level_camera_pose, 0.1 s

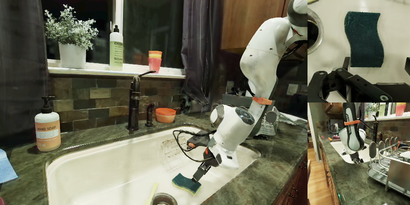R 224 430 581, -25 91 31, 66 -7 75, 88. Camera 280, 1 19 98, 100 -7 0
R556607395475591531566493575088

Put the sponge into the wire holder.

R552616396469592526563500577088
